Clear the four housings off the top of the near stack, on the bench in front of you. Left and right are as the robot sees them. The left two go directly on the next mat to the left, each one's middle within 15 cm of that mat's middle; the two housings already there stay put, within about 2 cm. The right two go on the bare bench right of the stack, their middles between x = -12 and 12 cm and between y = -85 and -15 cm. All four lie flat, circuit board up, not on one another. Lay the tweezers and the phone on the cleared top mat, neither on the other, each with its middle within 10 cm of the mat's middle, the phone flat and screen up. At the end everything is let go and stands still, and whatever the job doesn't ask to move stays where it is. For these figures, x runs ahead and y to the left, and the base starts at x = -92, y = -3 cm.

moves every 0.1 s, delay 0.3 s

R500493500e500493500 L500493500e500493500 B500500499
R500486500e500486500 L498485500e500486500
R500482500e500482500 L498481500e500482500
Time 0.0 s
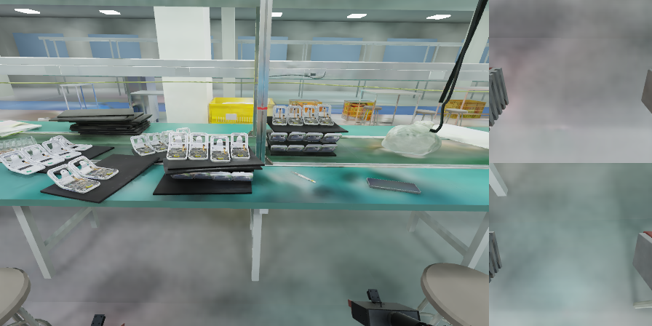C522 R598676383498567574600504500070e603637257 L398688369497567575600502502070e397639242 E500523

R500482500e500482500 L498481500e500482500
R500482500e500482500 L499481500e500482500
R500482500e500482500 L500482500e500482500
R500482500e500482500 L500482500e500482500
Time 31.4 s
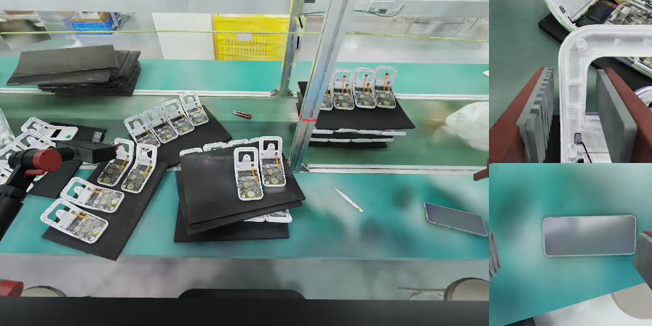C552 R661625331510595530595499469070e643609266 L385661393524563574596496472021e370621266 E500552

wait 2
R501512502 L498494493
R502524504 L496488486
R502543505 L493480477
R503556507500499501500 L491474472
R503556507499498501494 L489468469
R503552505499499500494 L490464467
R502537504 L491468471
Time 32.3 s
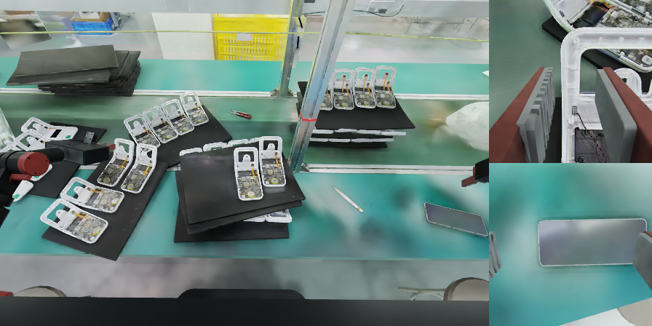C552 R662638333510595530595499470070e641614261 L383654386524562574596496472021e367622261 E500552

R501525503 L492473476
R500512501 L494479483
R500502500 L496486488
L498493494
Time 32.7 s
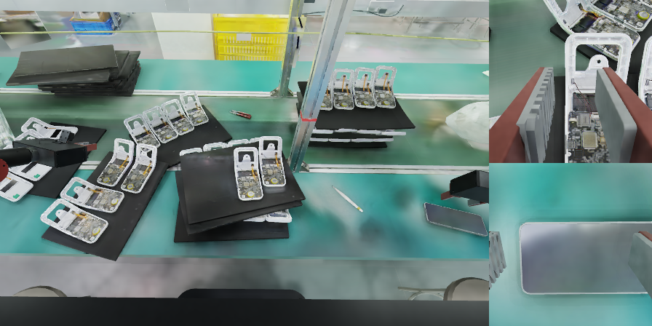C552 R663658336510595530596499471066e636620255 L378638372524562574596496472021e359620252 E500552

L499498499
hold
hold
hold
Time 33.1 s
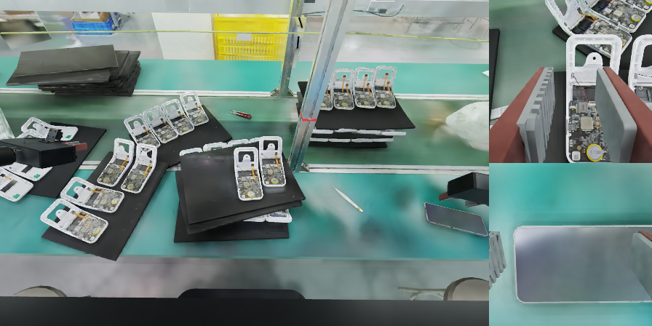C552 R663659335510595529596499471065e636620254 L377634369524562574596496472021e357619250 E500552

R502506505
R503513510500499500500
R504520515
R505524519
R503523514
R502521507
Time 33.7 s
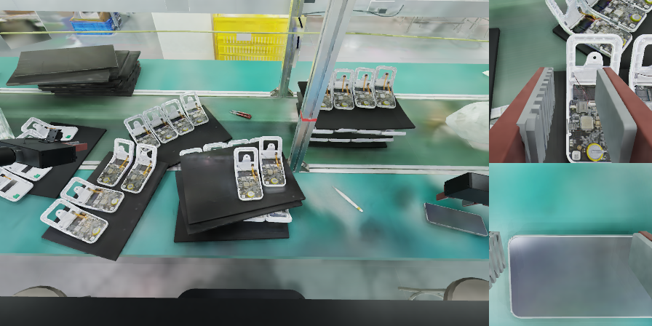C552 R664663338509595529596499472065e635620256 L377635369524563574596496472021e357619250 E500552

R501516502
R500511501
R498505494500499500500
R496501488500498500500
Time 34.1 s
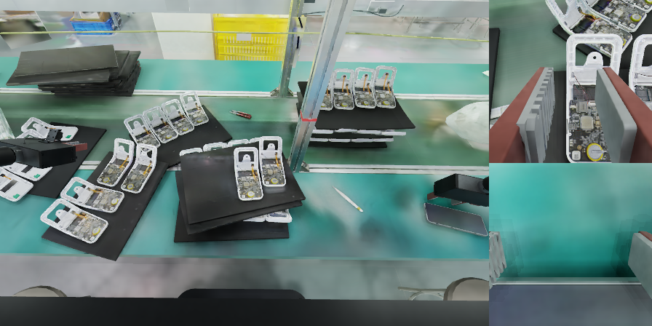C552 R665673343509595530596500472065e633621258 L377635369524563574596496472021e357619250 E500552

R493499483500492500500
R490499479500487500500
R490499477500486500500
R492499476500486500500
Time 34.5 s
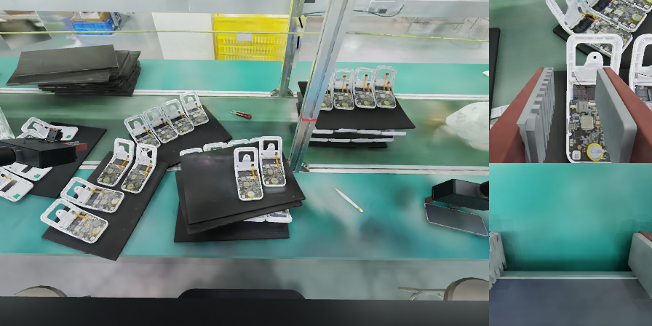C552 R663674340507595531598500478065e634622253 L377635369524563574596496472021e357619250 E500552

R493500476499487500500
R494500475499486500500
R496500475500486500500
R497500475500486500500
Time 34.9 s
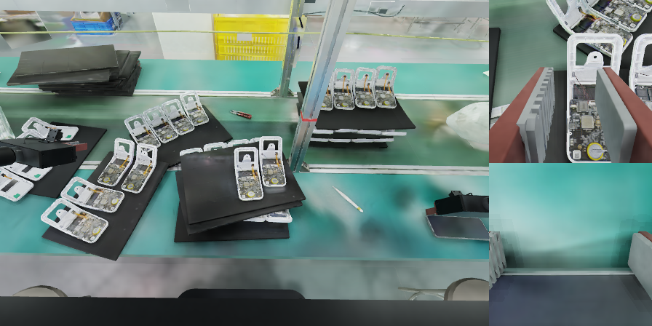C552 R659674330501595532600499499065e636623243 L377635369524563574596496472021e357619250 E500552

R499501474499486500500
R500501474499486500500
R501501477499488500500
R501500482500491500500
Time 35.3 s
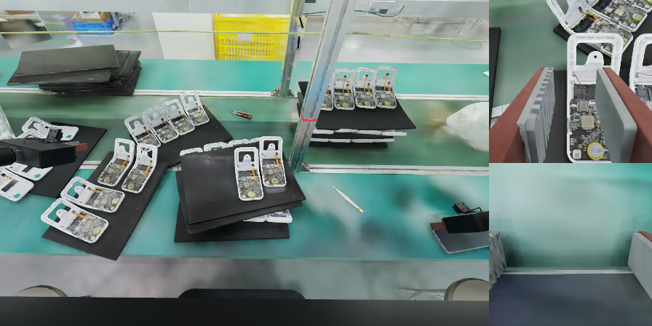C552 R658673321495595532598499518065e639622234 L377635369524563574596496472021e357619250 E500552

R501500490500495500500
R500500497
hold
hold
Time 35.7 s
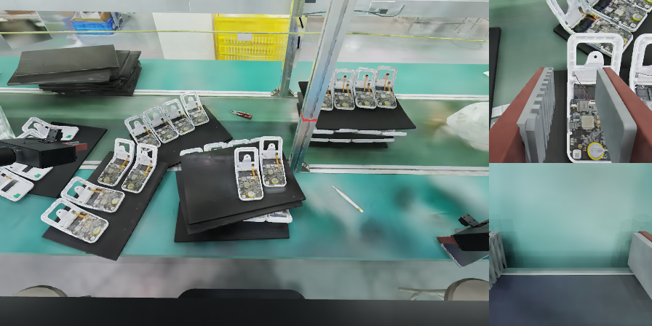C552 R658674313490595530594499535065e642620227 L377635369524563574596496472021e357619250 E500552

R499490503
R497480507
R492465510
R487453510
R470462515
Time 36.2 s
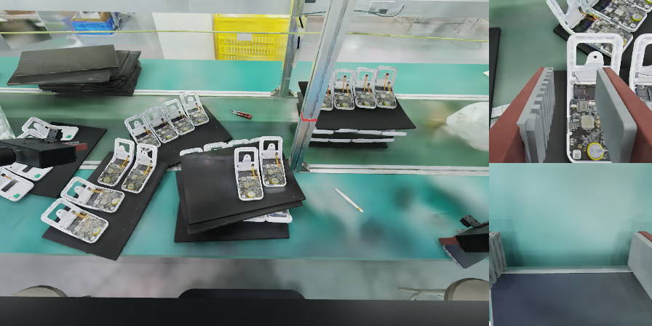C552 R657672313490595529594500534065e642619228 L377635369524563574596496472021e357619250 E500552

R454475520
R448482522
R446485523
R446486523
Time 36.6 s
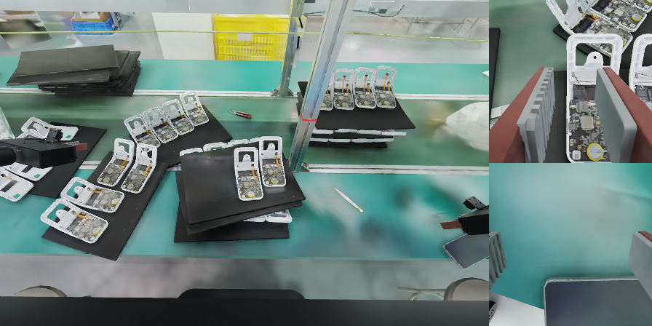C552 R645655319490595529594500534065e643619238 L377635369524563574596496472021e357619250 E500552

R446487522
R446487522
R446487522
R445486523
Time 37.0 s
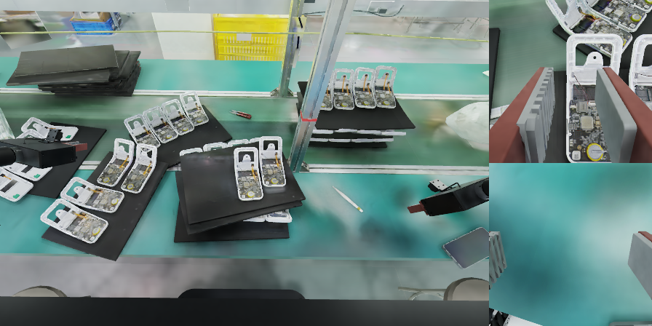C552 R622649329490595529594500534065e634622253 L377635369524563574596496472021e357619250 E500552

R445487523
R445486523
R444486522
R444486522
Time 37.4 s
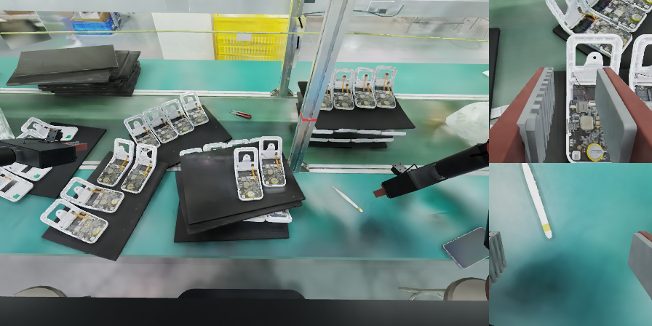C552 R598644339490595529594499534065e621622269 L377635369524563574596496472021e357619250 E500552

R445486522
R444487520
R444488519
R441490516503501501493
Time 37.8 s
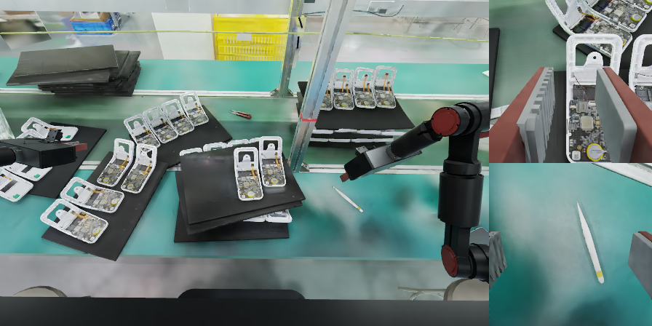C552 R578640347490595529594499534065e607619281 L377635369524563574596496472021e357619250 E500552

R441493511507503502493
R439496507510504504488
R441498504511506504490
R440499502511506504486
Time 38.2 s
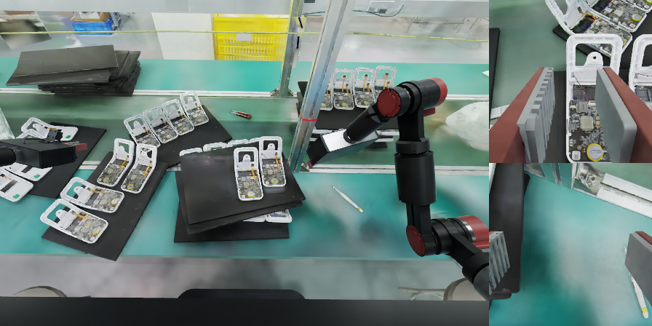C552 R554635355490594533595499532061e590614289 L377635369524563574596496472021e357619250 E500552

R439499501512505504489
R440500500512506503485
R440500500512506503489
R445500500511504503488
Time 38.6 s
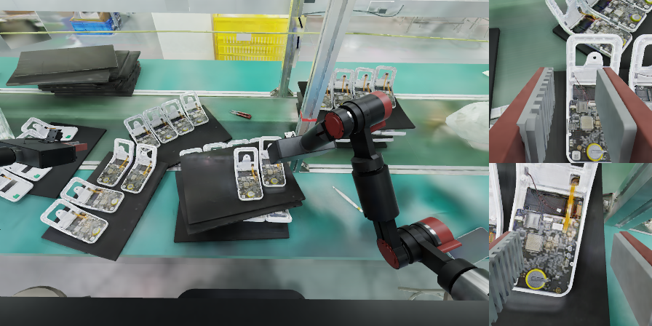C552 R525635358488585551598500522043e573616283 L377635369524563574596496472021e357619250 E500552

R453499500509504503491
R466499500507503502493
R477499500505502501500
R489499500
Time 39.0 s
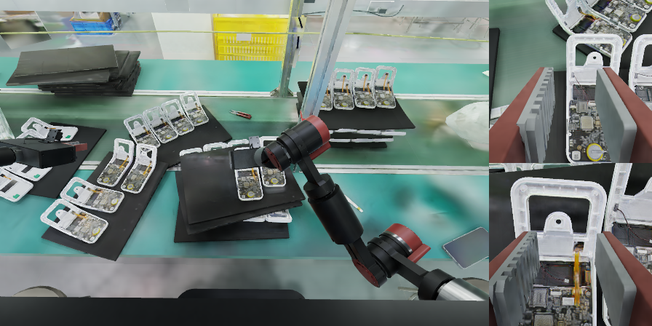C552 R504635358490576564599502514028e562616278 L377635369524563574596496472021e357619250 E500552

R497499500
hold
hold
R499508508499501501500
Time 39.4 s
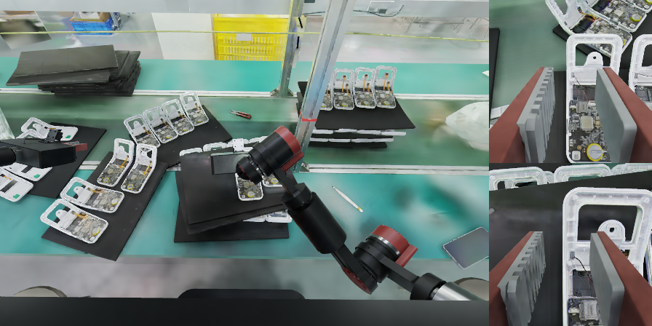C552 R496635358490572568599502512024e556615275 L377635369524563574596496472021e357619250 E500552

R498516515499503501500
R498517515
R498514514
R499507507
R500501502
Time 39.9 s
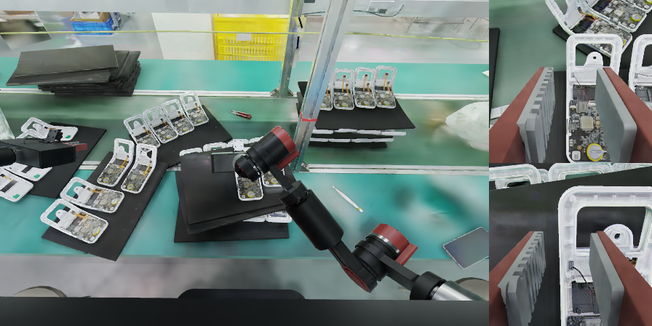C552 R496640362492573568600503509023e556615276 L377635369524563574596496472021e357619250 E500552

hold
hold
R498504504
R497509508499499499500
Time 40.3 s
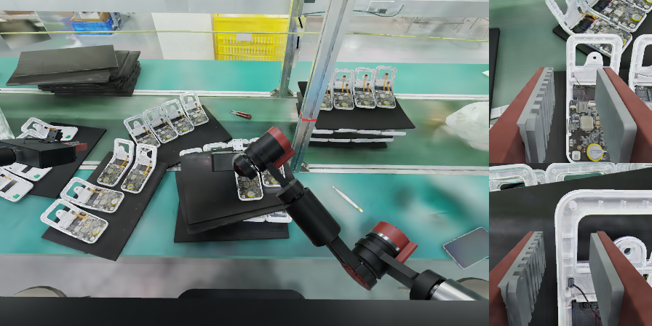C552 R495642365492573568600503509023e556614277 L377635369524563574596496472021e357619250 E500552

R498510509
R498509509
R499505505500500500477
R500500501500500500477
R500499500500500500486
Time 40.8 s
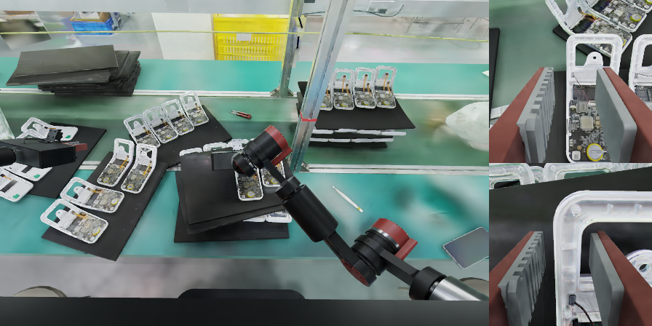C552 R495647368492573568600502510023e555613278 L377635369524563574596496472021e357619250 E500552

R500500500500500500489
R500500500500500500489
R500499500500500500489
R499499500
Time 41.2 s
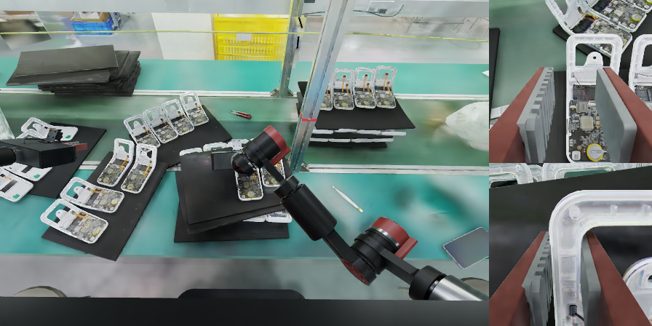C552 R494647369492573567600502509012e555612278 L377635369524563574596496472021e357619250 E500552

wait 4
R499488499
R498476497
R512471493502502500490
R526472489502503499490
R543484486502505498490
R557498485503507498490
R564504488502506498490
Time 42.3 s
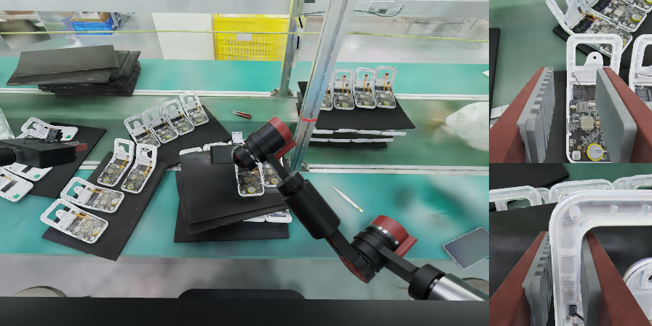C552 R497636366493572569600502508012e556613278 L377635369524563574596496472021e357619250 E500552

R564503492501503499490
R563504496
R564504500
R564505501
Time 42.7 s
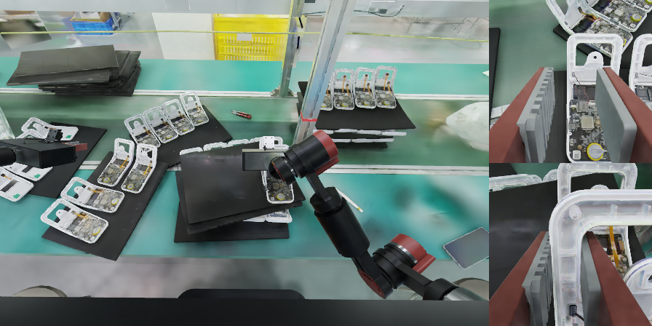C552 R521634360500570571600500500012e568622274 L377635369524563574596496472021e357619250 E500552

R563504500
R563506499
R563508499
R562512499
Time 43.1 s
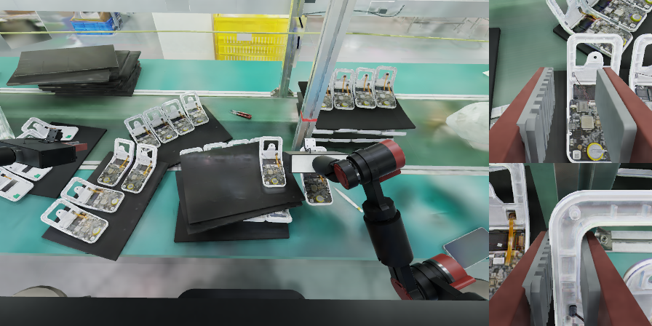C552 R548635360500570571600500500012e586628269 L377635369524563574596496472021e357619250 E500552

R561514499
R561516499
R561517499
R560517498
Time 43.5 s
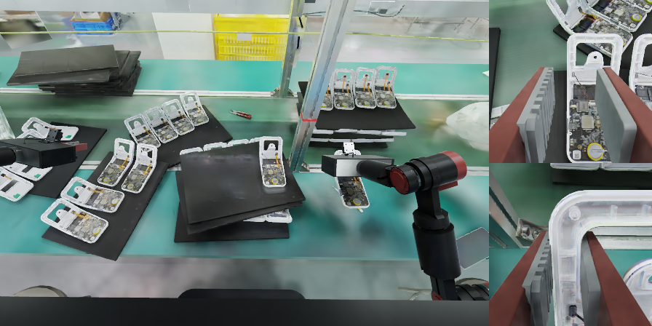C552 R574639359500570571600500500012e605631261 L377635369524563574596496472021e357619250 E500552

R561517497
R562517498
R561517498
R557520498
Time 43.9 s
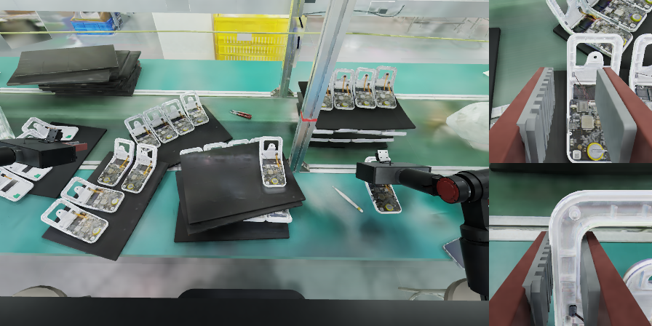C552 R603647359500570571600500500012e624629248 L377635369524563574596496472021e357619250 E500552

R552523498
R531528498
R511530499
R501525499
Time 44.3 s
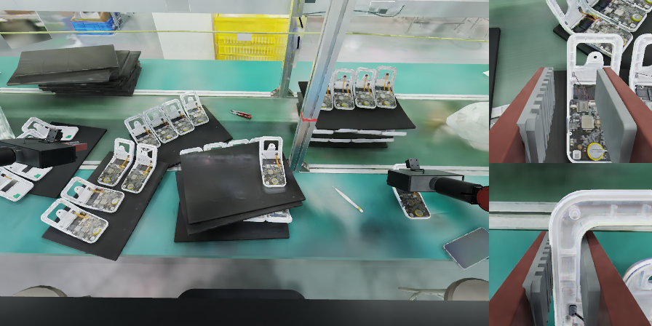C552 R625654358500570571600499500012e634626239 L377635369524563574596496472021e357619250 E500552

R500518499
R500509500500500500514
R500501500500500500510
R500500500500500500505
